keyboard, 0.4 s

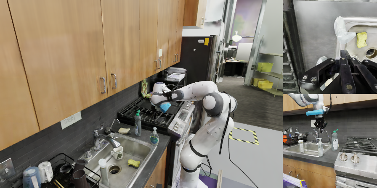R 100 652 1151, -11 99 6, -46 1 -89, 0. Camera 880, 0 34 94, 100 0 0

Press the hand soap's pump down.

> a1 f1 s1
